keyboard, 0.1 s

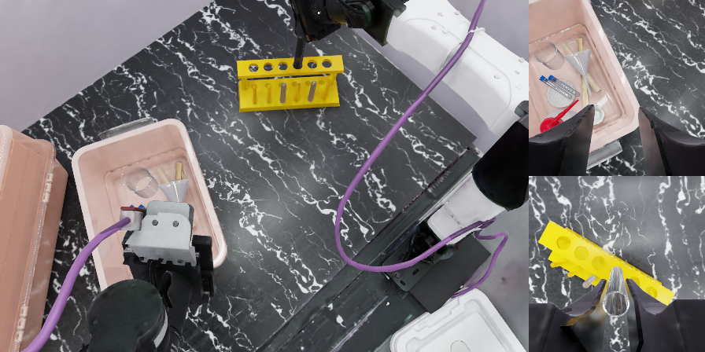R 73 563 473, -40 70 60, 83 -1 56, 18. L -103 506 66, 6 51 86, 100 0 -7, 44. Camera 776, 0 95 30, 100 -1 0

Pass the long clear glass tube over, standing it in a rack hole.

R> f3 x18
